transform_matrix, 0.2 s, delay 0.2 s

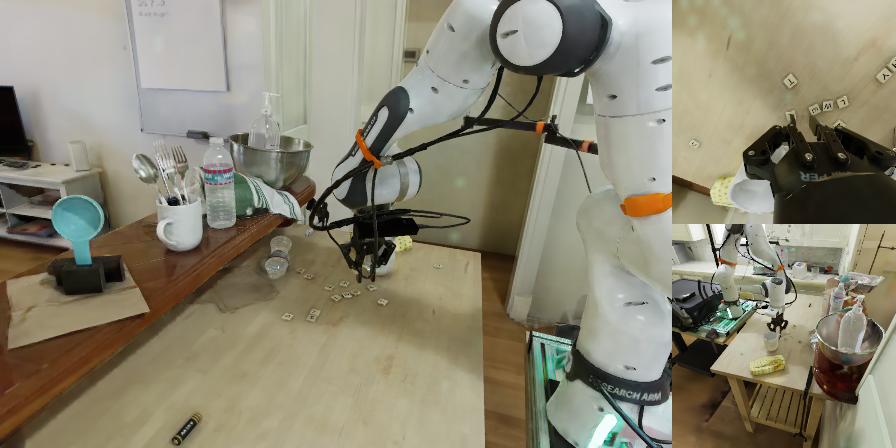R 470 -198 36, -1 -1 -100, 79 62 -1, 31. Camera 209 639 517, 36 -86 -37, -92 -40 4
matrix: -0.619 0.786 -0.008 0.470 0.786 0.618 -0.011 -0.198 -0.003 -0.013 -1.000 0.036; gripper: 0.031

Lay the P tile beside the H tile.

matrix: -0.810 0.587 0.002 0.457 0.587 0.810 0.002 -0.208 0.000 0.003 -1.000 0.024
